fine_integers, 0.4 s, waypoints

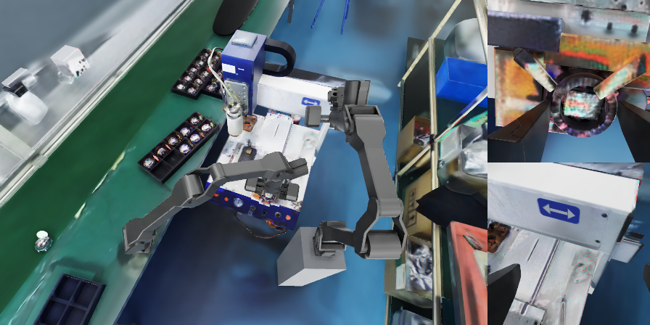R 354 -309 283, 76 0 -65, -1 -100 0, 86. L 187 -133 20, 8 1 -100, -22 -98 -3, 45. Camera -184 -42 875, 51 1 -86, 2 -100 0
35433,-30874,28268,28507,-110,13193,8582,18685,-13260,1956,-30966,3460,-1205,4453

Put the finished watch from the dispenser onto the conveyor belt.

35413,-30825,28379,28499,-91,13241,8582,18685,-13260,4456,-30996,3438,-1321,3759
